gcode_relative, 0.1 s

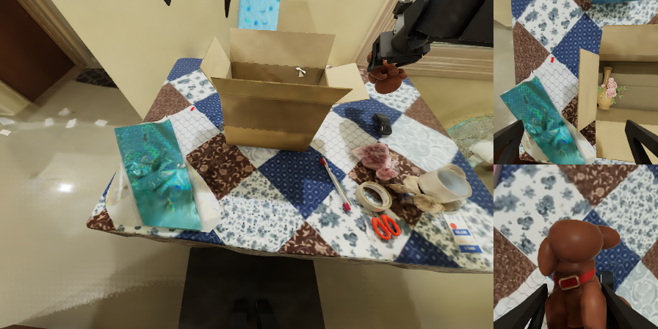R 705 -376 175, 43 -19 -88, -9 -98 17, 52. L 595 110 340, 33 9 -94, -9 -99 -13, 99. Base. Camera 218 25 435, 50 0 -87, 0 -100 1

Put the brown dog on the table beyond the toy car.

T1 G91 G1 X9.0 Y-10.0 Z-4.9 A0.3 B-1.1 C-0.1 S42.5
